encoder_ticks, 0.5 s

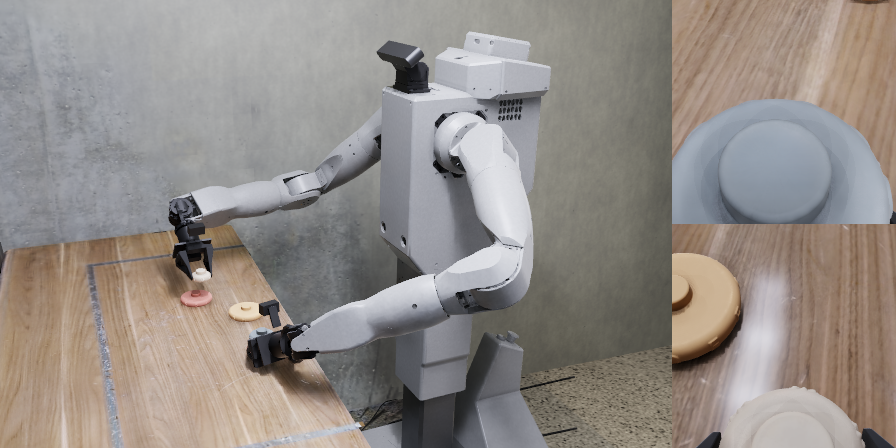R joints -37 -37 35 76 -12 -10 81, 639 -152 86, -6 81 -58, 100 8 1, 51. L joints 51 61 -80 -90 50 -3 41, 568 173 15, 18 -86 -48, -98 -21 0, 73. Torso joints -275. Base. Camera 1016 1689 903, -36 -87 -34, -92 39 0
1627,1622,2450,2917,1906,1938,2965,51,2629,2736,1134,1023,2614,2011,2512,73,-275,0,0,2048

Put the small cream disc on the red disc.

1616,1592,2467,2870,1874,1985,2979,10,2629,2736,1134,1023,2614,2011,2512,32,-275,0,0,2048
